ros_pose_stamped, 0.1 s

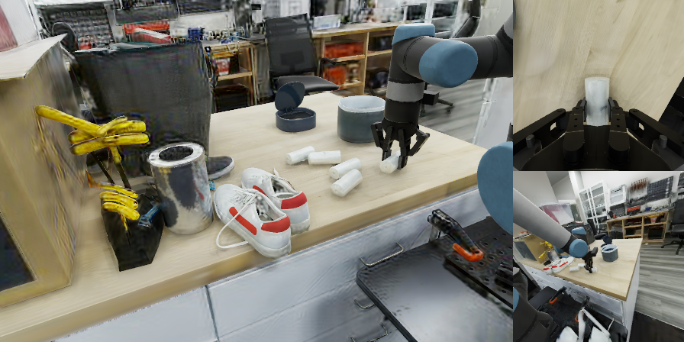R 413 -9 23, 0 0 -100, -95 -31 0, 28. Camera -99 564 390, 82 -33 -47, -41 -91 -7
pose: {position: {x: 0.4131, y: -0.0093, z: 0.0230}, orientation: {x: -0.810, y: 0.586, z: 0.000, w: 0.000}}
gripper: {position: 0.0280}

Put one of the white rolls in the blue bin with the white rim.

pose: {position: {x: 0.4145, y: -0.0101, z: 0.0295}, orientation: {x: -0.811, y: 0.586, z: -0.001, w: 0.001}}
gripper: {position: 0.0000}
